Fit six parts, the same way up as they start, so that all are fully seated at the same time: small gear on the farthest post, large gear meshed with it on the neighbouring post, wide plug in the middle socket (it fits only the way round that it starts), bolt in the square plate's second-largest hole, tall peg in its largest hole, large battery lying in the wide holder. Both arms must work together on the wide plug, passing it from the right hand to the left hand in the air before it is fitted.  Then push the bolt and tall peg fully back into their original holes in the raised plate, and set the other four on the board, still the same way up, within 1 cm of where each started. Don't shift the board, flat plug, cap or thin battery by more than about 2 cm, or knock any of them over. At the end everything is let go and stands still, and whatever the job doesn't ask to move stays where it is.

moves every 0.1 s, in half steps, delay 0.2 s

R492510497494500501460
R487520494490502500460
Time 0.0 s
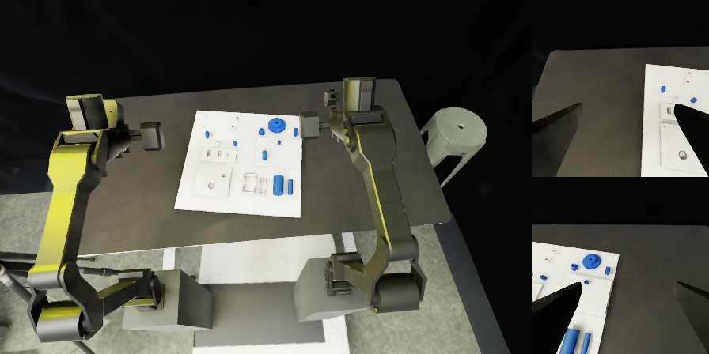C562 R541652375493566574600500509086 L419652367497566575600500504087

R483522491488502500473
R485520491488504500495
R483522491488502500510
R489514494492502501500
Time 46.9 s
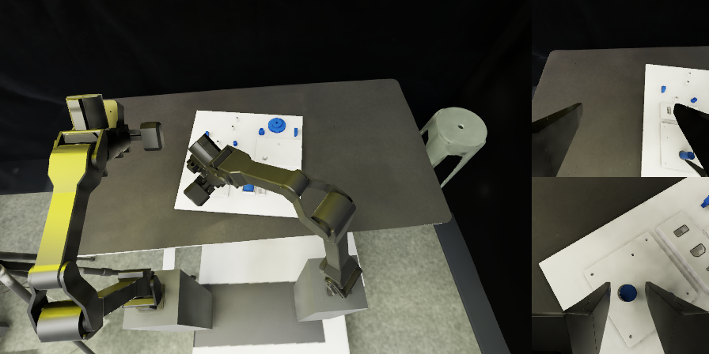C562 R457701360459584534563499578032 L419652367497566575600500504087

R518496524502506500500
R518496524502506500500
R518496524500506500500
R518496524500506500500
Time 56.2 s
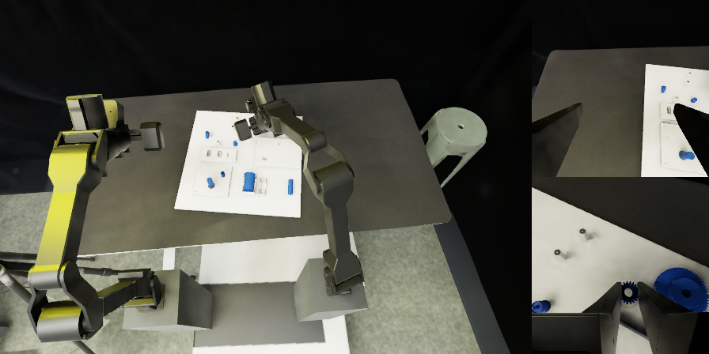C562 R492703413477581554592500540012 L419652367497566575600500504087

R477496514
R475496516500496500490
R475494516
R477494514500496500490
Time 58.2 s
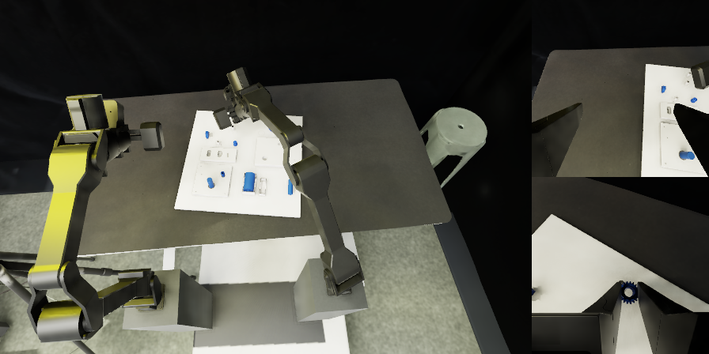C562 R477704422474581552589499546012 L419652367497566575600500504087

R493504505500498500490
R493504505
R495502505
R495500503
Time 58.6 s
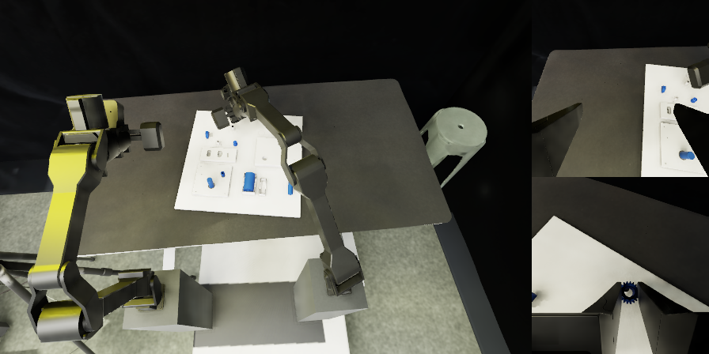C562 R476704423474581552589499546012 L419652367497566575600500504087

hold
hold
hold
hold
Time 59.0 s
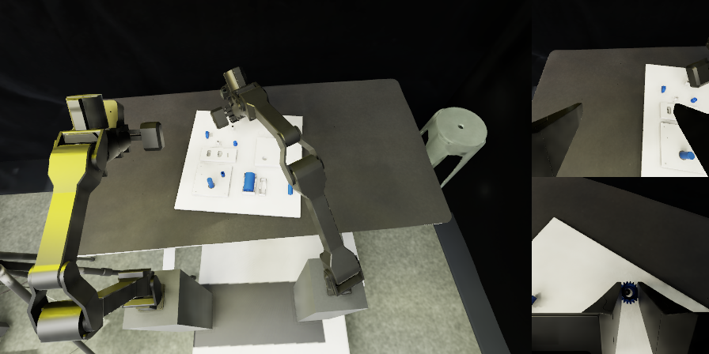C562 R475704423474581552589499546012 L419652367497566575600500504087

R500504498
R500508498
R500506500
R500502500
R500502500
R500506500
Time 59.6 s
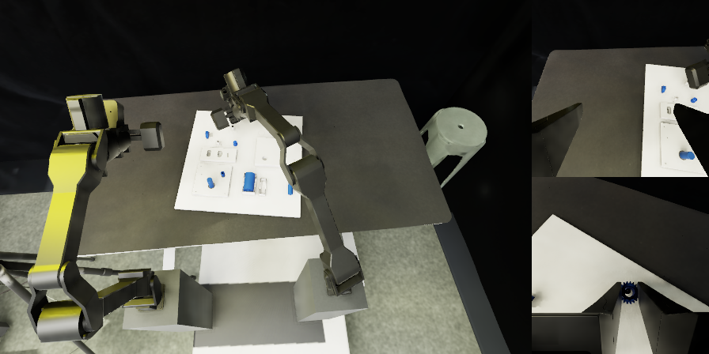C562 R475706423474581552589499546012 L419652367497566575600500504087

R500506500
R500508502
R500508502
R500508500
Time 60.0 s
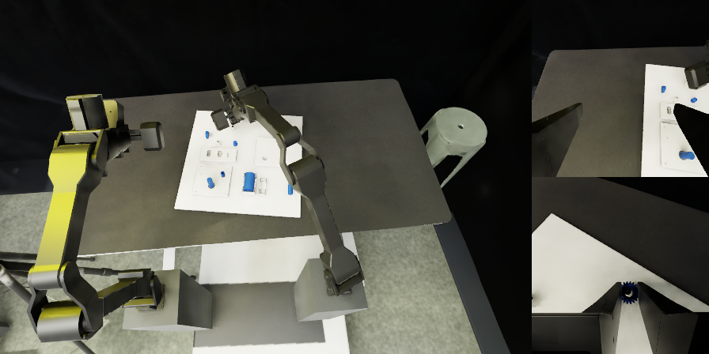C562 R475707423473581552589499546012 L419652367497566575600500504087

R500512500
R500510500
R500510500
R500508500
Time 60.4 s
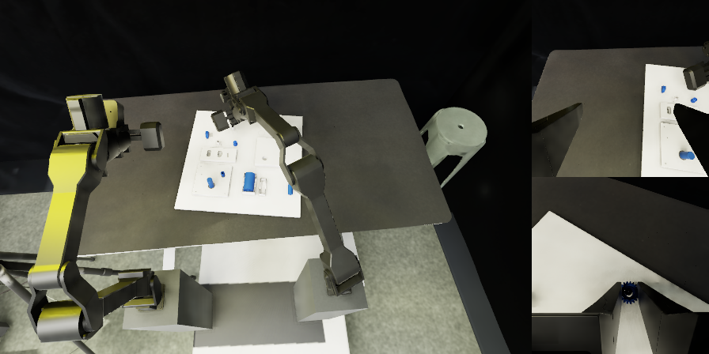C562 R475708423473581552589499547012 L419652367497566575600500504087

R500508500
R500508500
R500506500
R500506500
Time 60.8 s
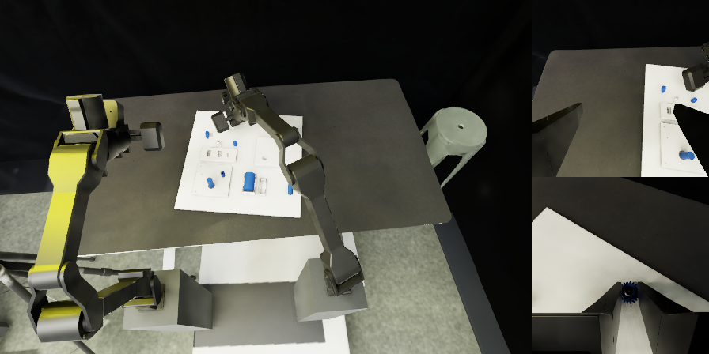C562 R475710423473581552589499547012 L419652367497566575600500504087

R500506500
R500506500
hold
hold
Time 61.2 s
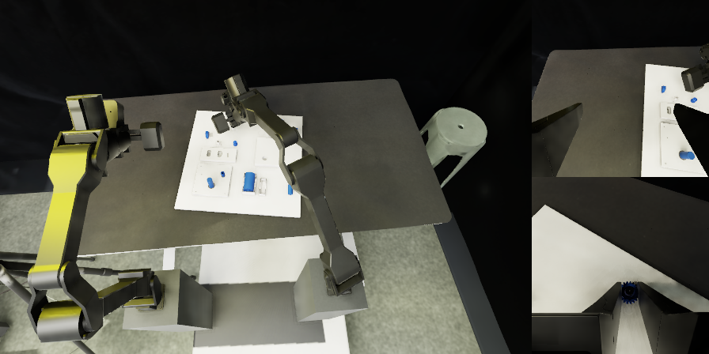C562 R475711423473581552588499547012 L419652367497566575600500504087

hold
R500502500498500500538
R500500500498500500538
R500498500500500500532
R500498500500500500511
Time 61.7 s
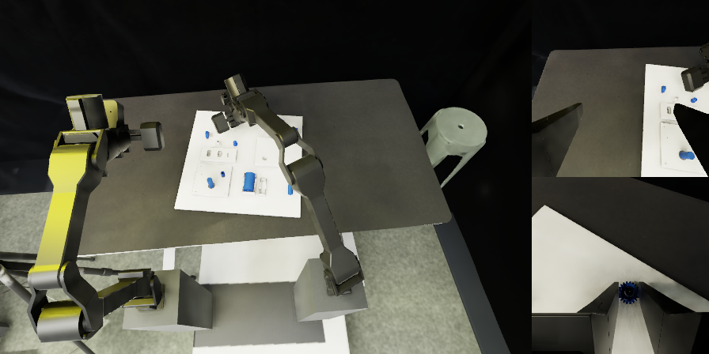C562 R475711423474582551589499547028 L419652367497566575600500504087

R504478499
R507456497
R517464497500504500500
R523480496
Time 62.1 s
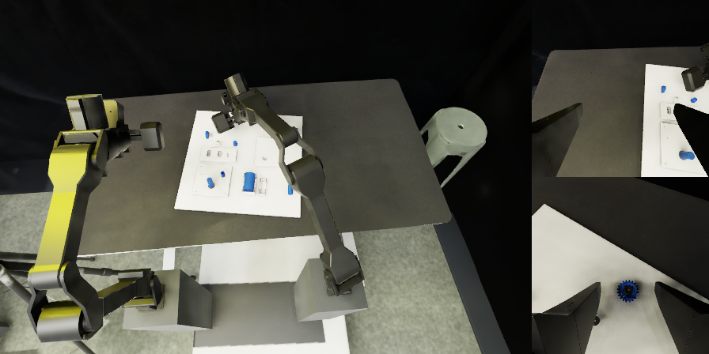C562 R475709423474582551589499546050 L419652367497566575600500504087

R529490495500506500500
R527492495
R527488495500504500500
R517492497
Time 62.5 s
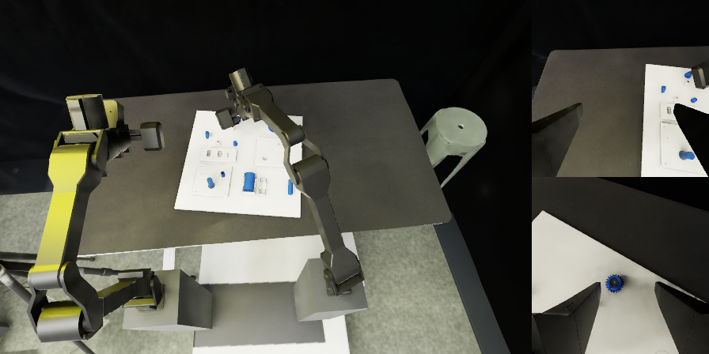C562 R481704422475582552590499544050 L419652367497566575600500504087

R519496497498504500500
R525498496
R529496495498504500500
R529498495498504500500
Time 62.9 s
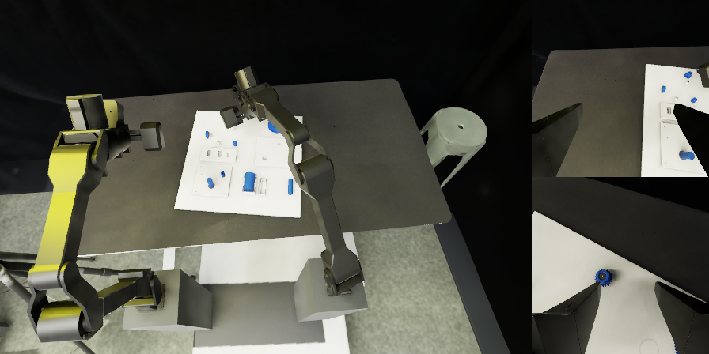C562 R484703422477582552591499542050 L419652367497566575600500504087

R529496495498506500500
R530496493
R521498496500504500500
R521500498
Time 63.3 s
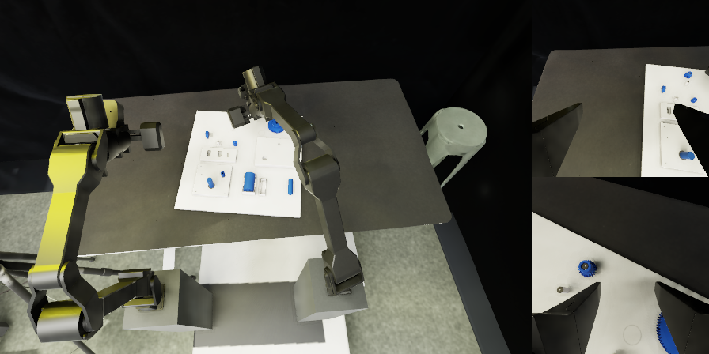C562 R490703421479583552592499539050 L419652367497566575600500504087

R527502497498504500500
R528502493498504500500
R531500495498506498500
R525502494
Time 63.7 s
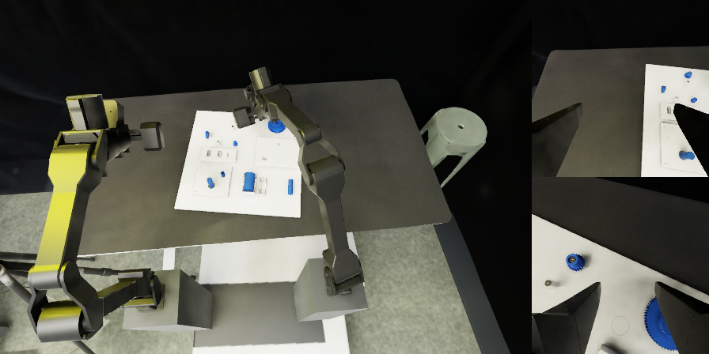C562 R495703420480583552593500536050 L419652367497566575600500504087

R523500496500504500500
R523502496
R514500498
R513502498498502500500
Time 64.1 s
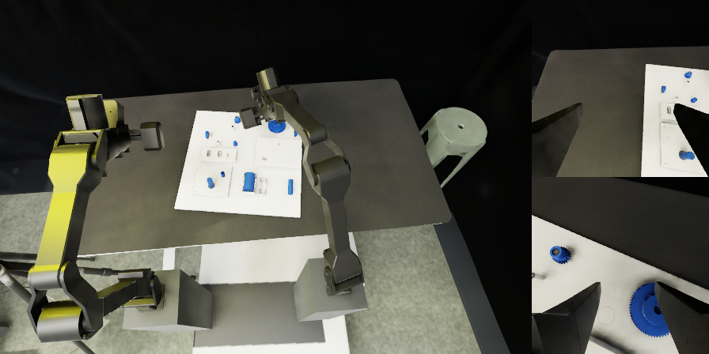C562 R500703419482584552594499533050 L419652367497566575600500504087

R513504498
R513506496
R513506496500502500500
R511506498
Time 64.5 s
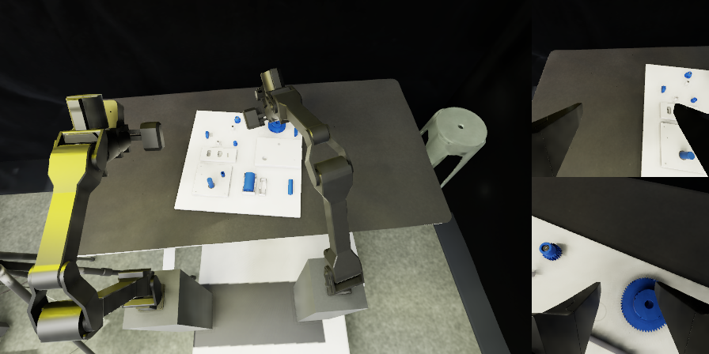C562 R503704419483584552595499532050 L419652367497566575600500504087

R510506500500502500500
R508504499
R508502499500502500500
R508502499
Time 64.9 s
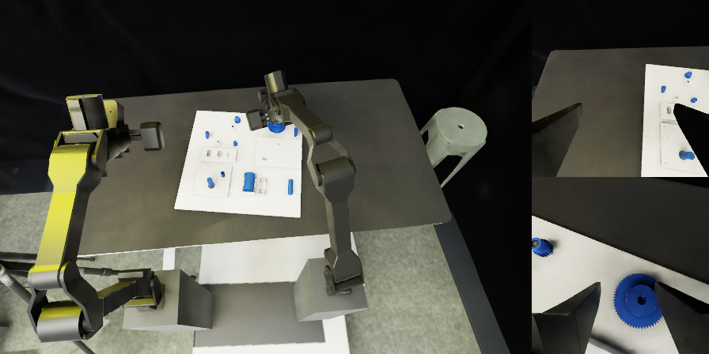C562 R506705418484584552595499531050 L419652367497566575600500504087

R509504497
R508502499500502500500
R509502497
R508502499
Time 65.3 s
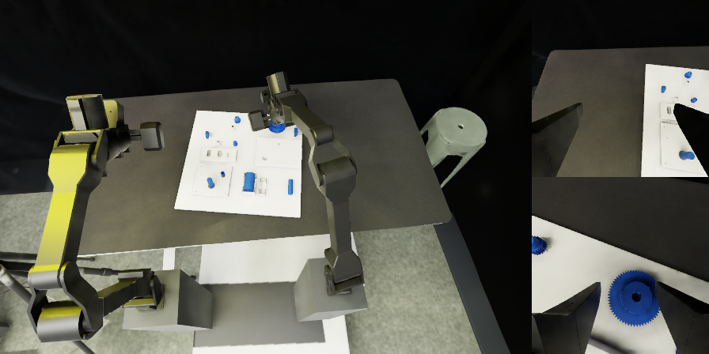C562 R507706418484584552596499530050 L419652367497566575600500504087

R506504499
R508502499500502500500
R509502497
R506504499
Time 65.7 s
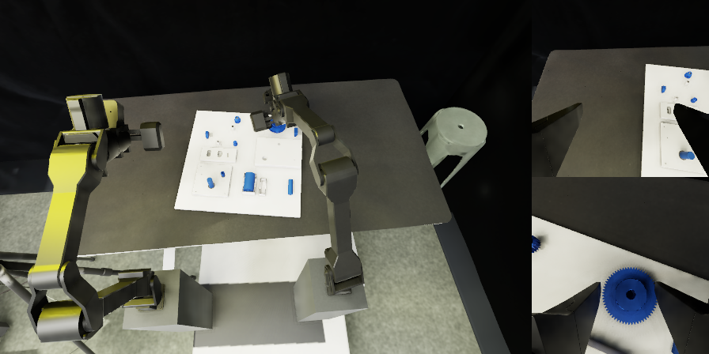C562 R509707418485584552596499529050 L419652367497566575600500504087

R502502498
hold
hold
hold
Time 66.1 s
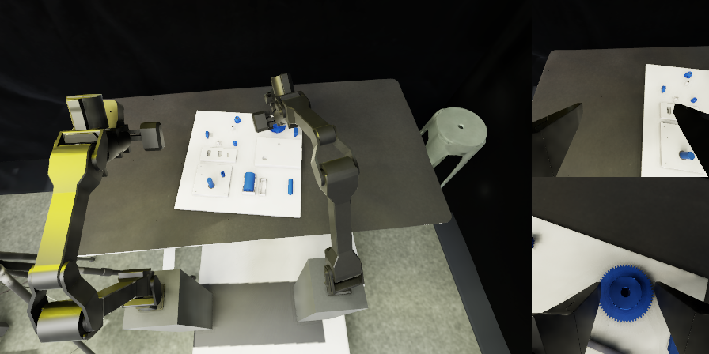C562 R510708418485584552596499528050 L419652367497566575600500504087

hold
R500502502
R500504502
R500506502
R498510500
R498508500
R500508500
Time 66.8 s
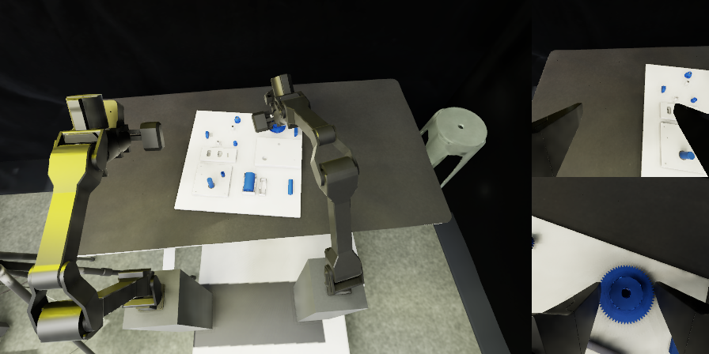C562 R510708418485584552596499528050 L419652367497566575600500504087

R502508500
R502512500
R500508500
R500504500
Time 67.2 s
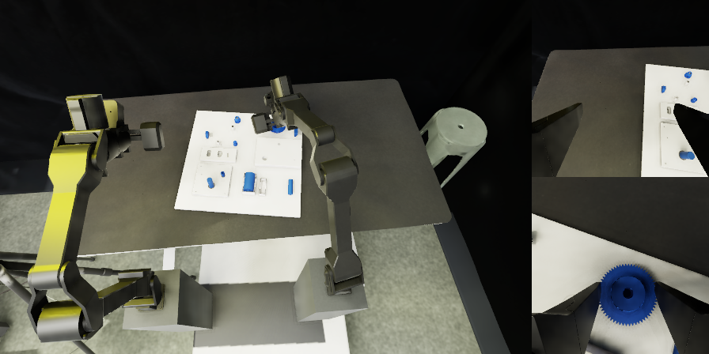C562 R510710418485584552596499528050 L419652367497566575600500504087

hold
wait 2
R500502498500500500495
R500502498500500500495
R500500500500500500493
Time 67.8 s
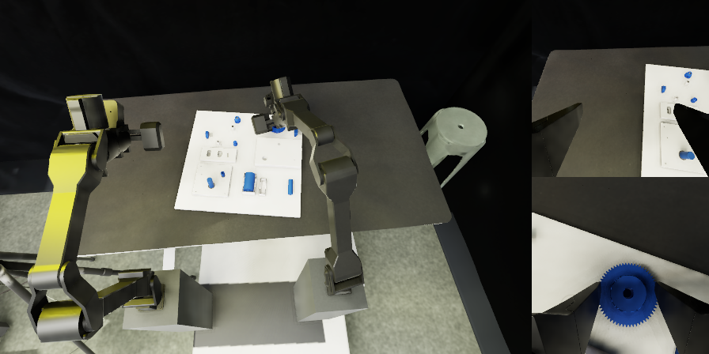C562 R510711418485584552596499528045 L419652367497566575600500504087

R500498502500500500493
R500500500500500500493
R500500500500500500493
R500502498498500500493
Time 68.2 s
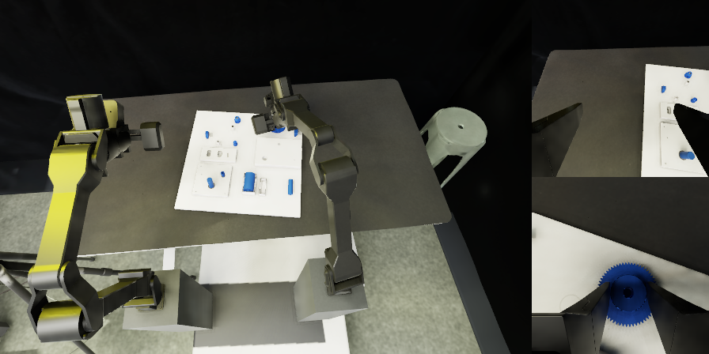C562 R510710418485584552596499528034 L419652367497566575600500504087

R500498500500500500493
R500500500500500500495
R500502500500500500495
R500500500500500500507
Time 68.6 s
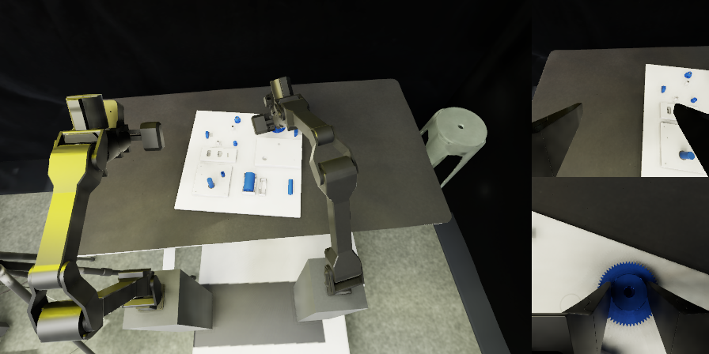C562 R510711418485584552596499528031 L419652367497566575600500504087

hold
hold
hold
R498482498500500500490
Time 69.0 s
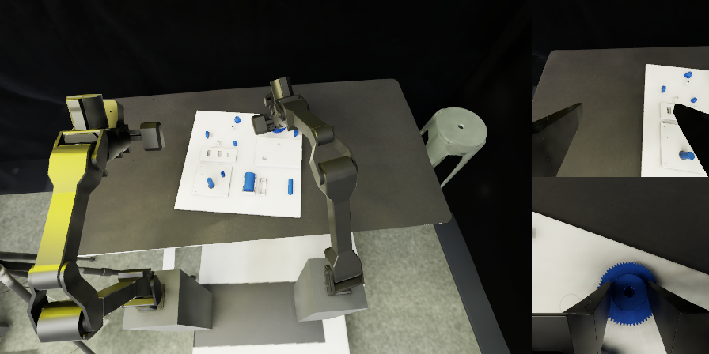C562 R510711418485584552596499528031 L419652367497566575600500504087

R498466498
R472454497500496500490
R444454494500494500484
R445470492500494500492
R464488496500496500492
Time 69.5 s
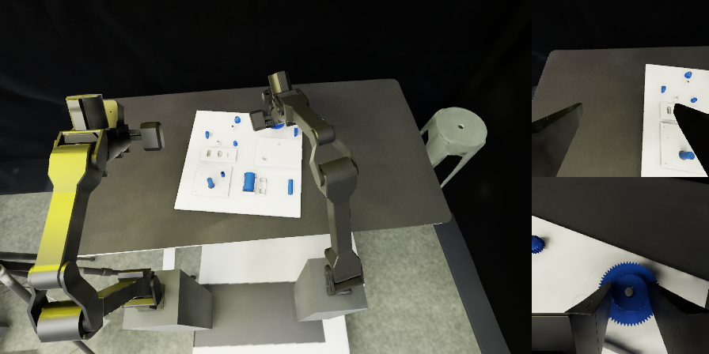C562 R506704417484584551595499530029 L419652367497566575600500504087

R474496499500496500492
R472496499
R470494497500496502490
R470494497
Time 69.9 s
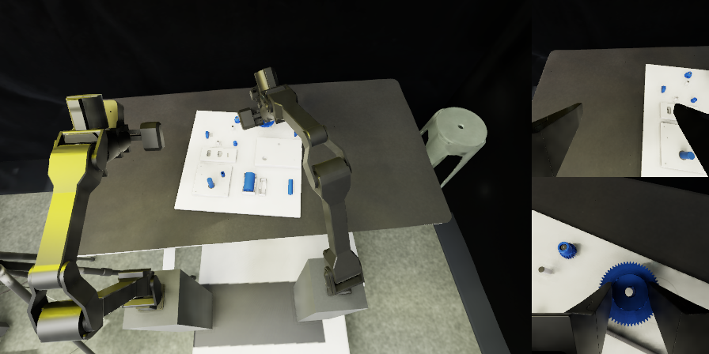C562 R497701416482584551594499534029 L419652367497566575600500504087

R472496499500498500490
R480496498
R478498498500496500490
R474500497
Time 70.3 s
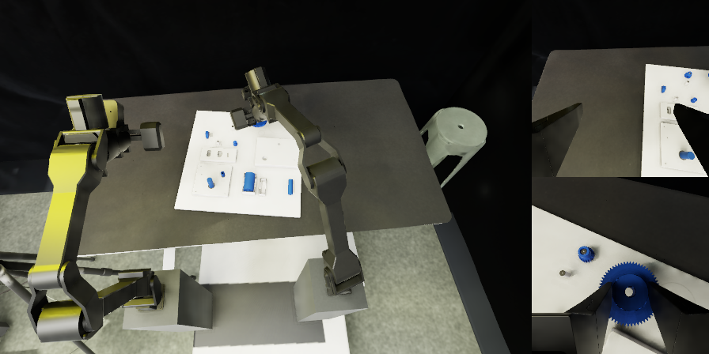C562 R492700416481584550593500536029 L419652367497566575600500504087

R470500499500496500490
R470498499
R470498499500496500490
R472500497
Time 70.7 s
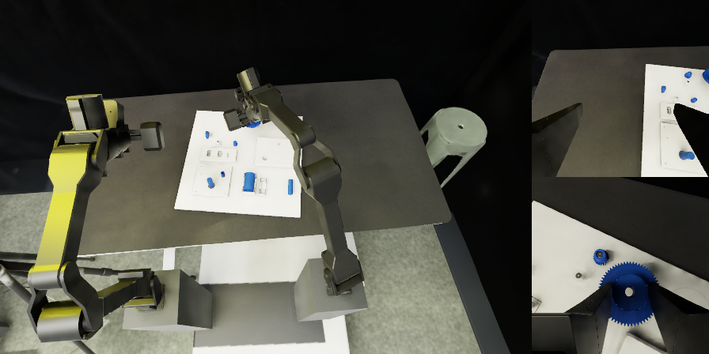C562 R487700415480584550593500538029 L419652367497566575600500504087

R474500497500498500490
R478500498
R482502499500498500490
R482506501
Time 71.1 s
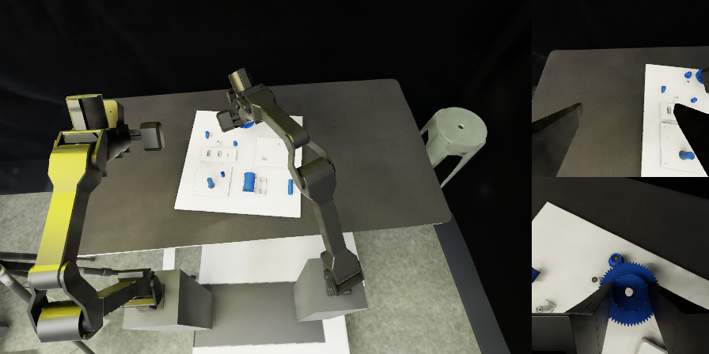C562 R482700415479585549592499540029 L419652367497566575600500504087

R482506499500498502490
R486506500
R486504500500498500490
R487504502
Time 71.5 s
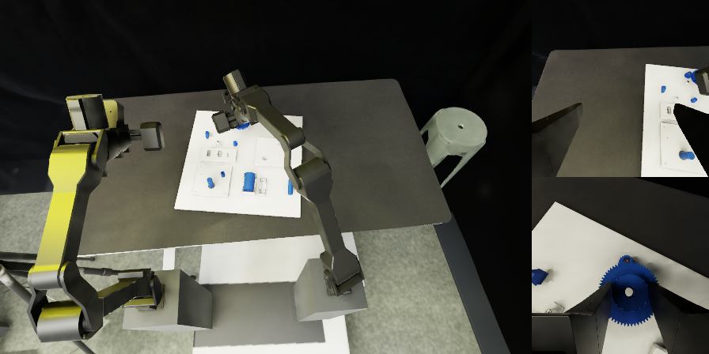C562 R478701414479585549591499541029 L419652367497566575600500504087

R488504500
R490504500500498500490
R492504501
R490504500
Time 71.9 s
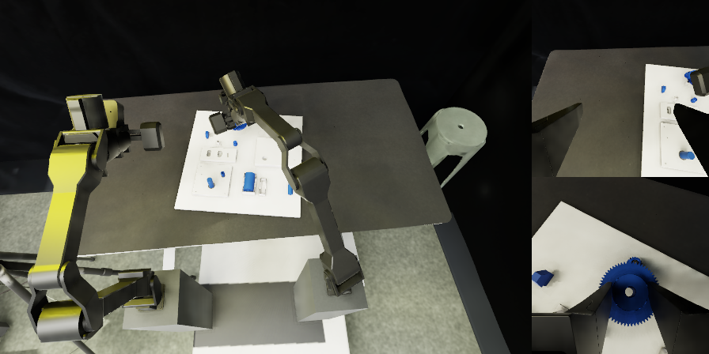C562 R476702414478585549591499542029 L419652367497566575600500504087

R492502501
R492504499
R492504501502498500490
R492504501
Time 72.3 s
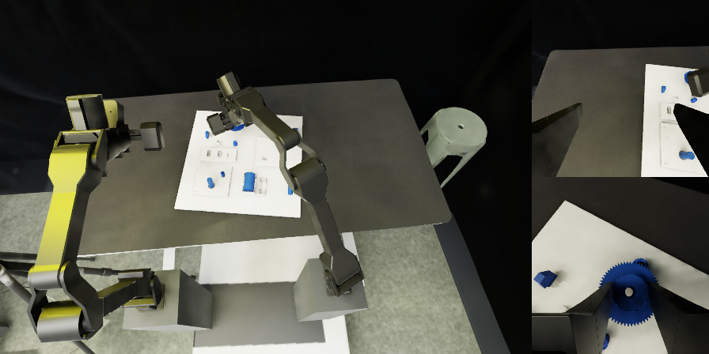C562 R474703414478585548590499543029 L419652367497566575600500504087

R490502500
R492504499
R492502501
R492504501500498500490
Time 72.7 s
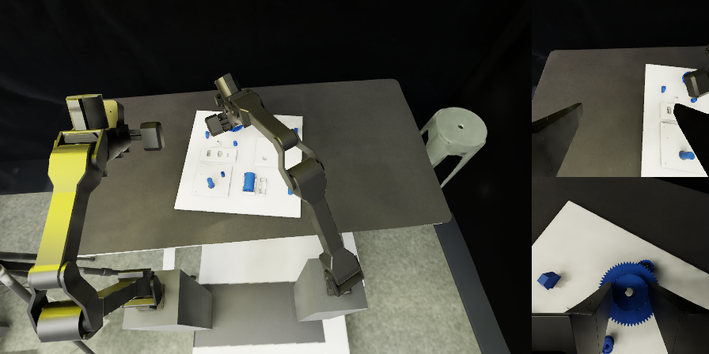C562 R472704414477584549590499543029 L419652367497566575600500504087

R496502501
hold
hold
hold
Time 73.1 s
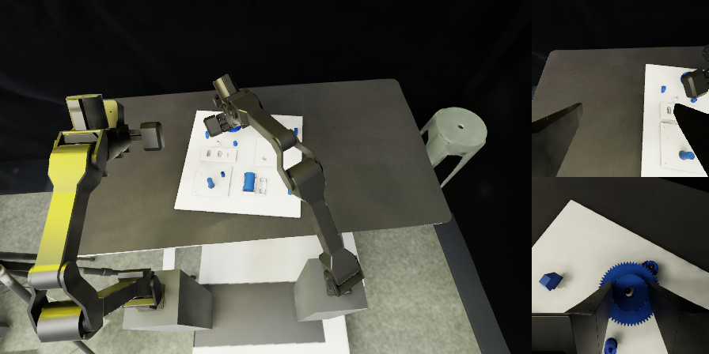C562 R471704414477584549590499544029 L419652367497566575600500504087

R498502500
R500506500
R500508500
R498508500
R500506498
R500508500
R498508500
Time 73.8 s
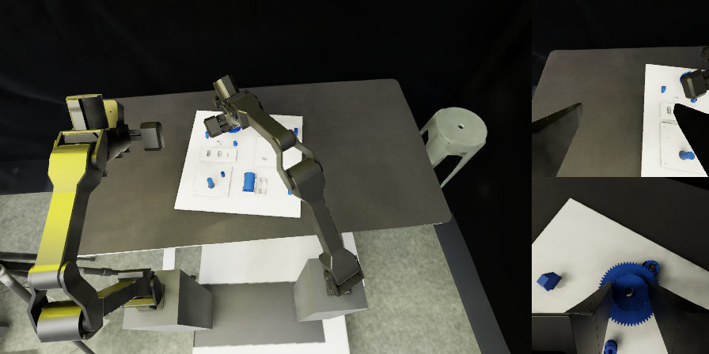C562 R471706414477584549590499544029 L419652367497566575600500504087

R498506500
R500508502
R500508502
R500512500
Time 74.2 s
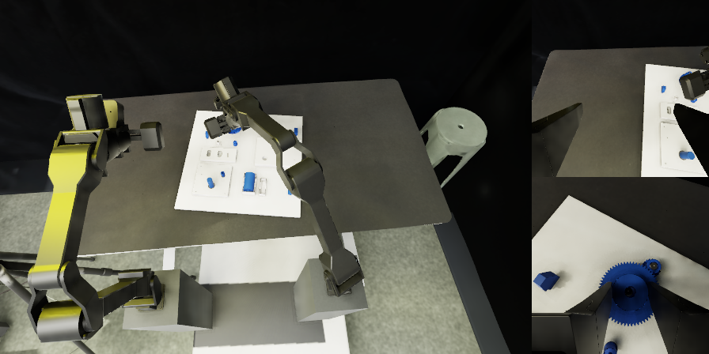C562 R471707414477584549590499544029 L419652367497566575600500504087

R500510500
R500510500
R500506498
R500506500
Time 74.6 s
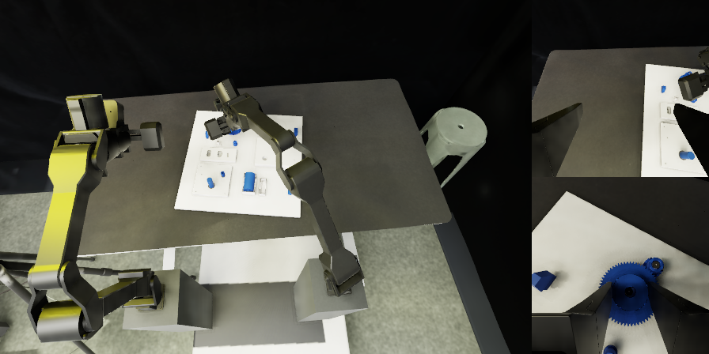C562 R471709414477584549590499544029 L419652367497566575600500504087

R498510500
R500508500
R500506500
R500506498
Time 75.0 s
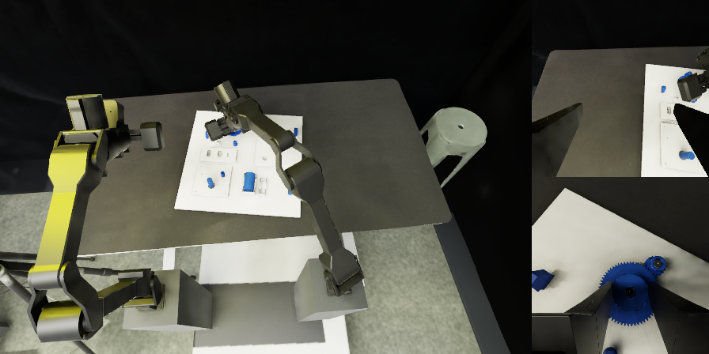C562 R471710414477584549590499544029 L419652367497566575600500504087

R500504500
hold
hold
hold
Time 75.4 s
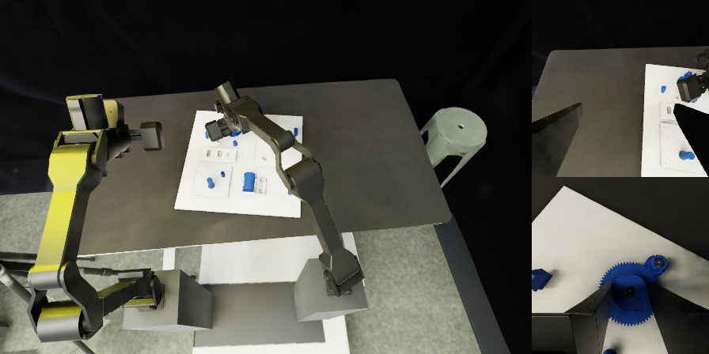C562 R471711414477584549590499544029 L419652367497566575600500504087

R500500500500500500521 L500500500500500500460
R500500500498500500521 L500500500500500500460
R500500500500500500516 L500500500500500500461
L500500500500500500482
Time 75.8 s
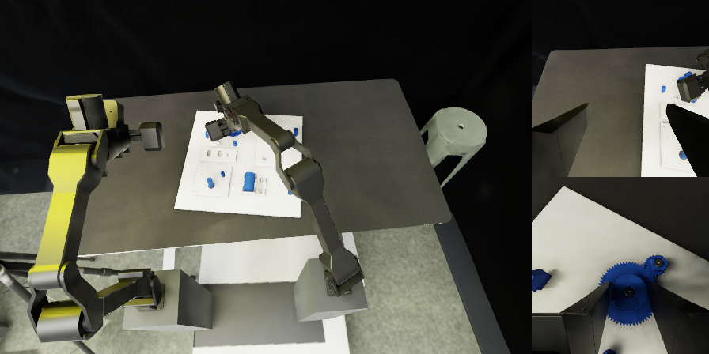C562 R471711414477584549590499544043 L419652367497566575600500504061

R502486498
R507476497502502500500
R507468497
R508470499
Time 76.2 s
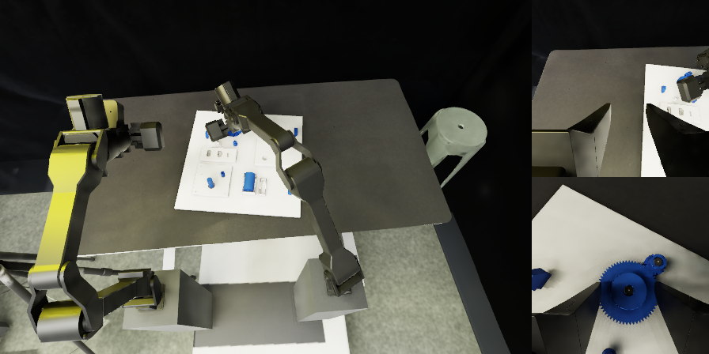C562 R472710414477584549590499544049 L419652367497566575600500504032

R514480498504504501500
R525488496508508501500
R529490495510510502500
R529492495508508501500
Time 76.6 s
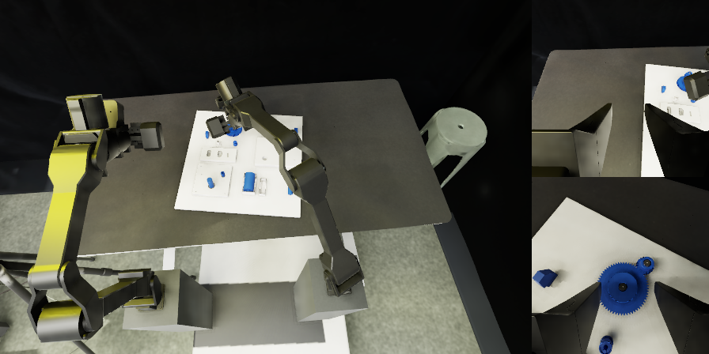C562 R474705413477583551591499542049 L419652367497566575600500504031

R527490495508508503500
R527490497508508503500
R529494497508508501500
R529494497510508502500
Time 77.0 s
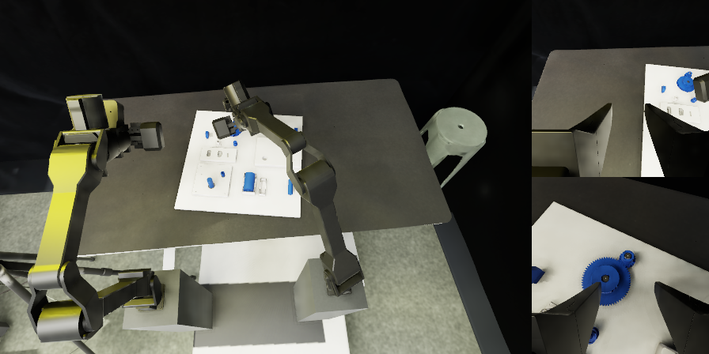C562 R480703412479579558593498536049 L419652367497566575600500504031

R531496495510508502500
R531496495510508502500
R529496495508510501500
R529496495508510501500
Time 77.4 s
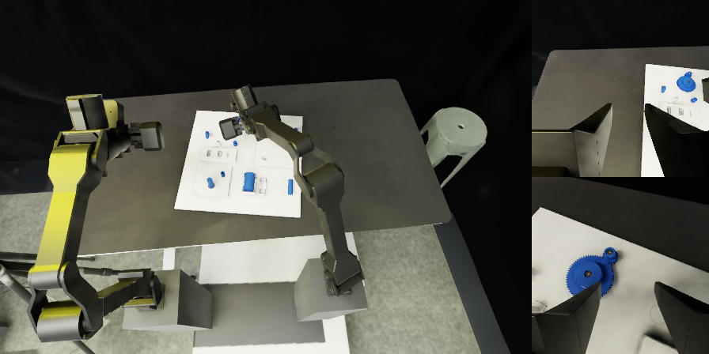C562 R486702412482575564595496532049 L419652367497566575600500504031

R521496498506506501500
R519500497506504501500
R523498496508506503500
R529498495509508504500
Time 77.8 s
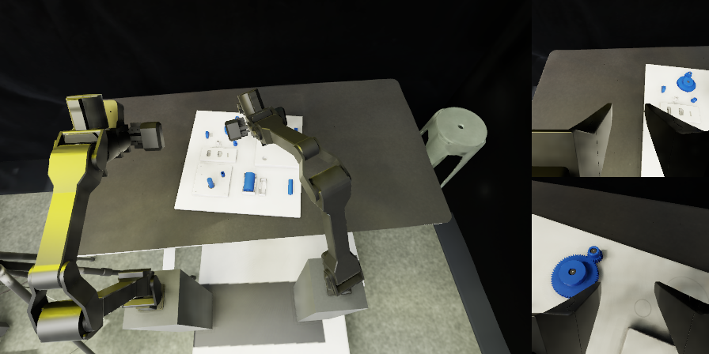C562 R490702411484572568596496527049 L419652367497566575600500504031

R531498495510508502500
R531498495508508501500
R529498495508510501500
R519498495506506501500
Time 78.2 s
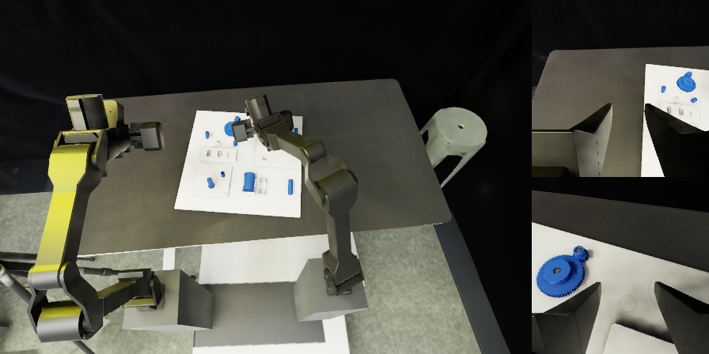C562 R496702410487567573598496522049 L419652367497566575600500504031

R519498497506506501500
R525498496508506503500
R529500495510508502500
R529500495510508502500
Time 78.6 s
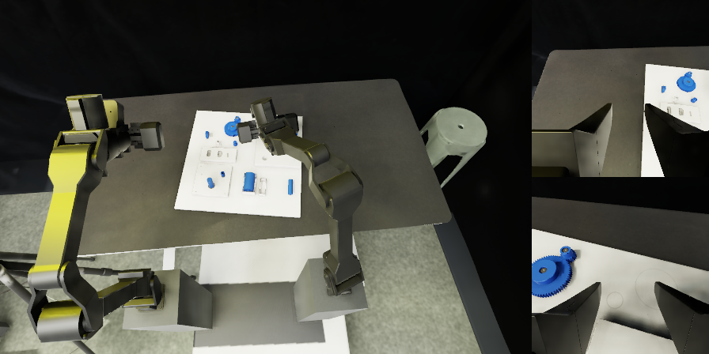C562 R500701410489564576598495518049 L419652367497566575600500504031

R529500495508508501500
R529498495508508503500
R521498498506506501500
R521502496506506501500
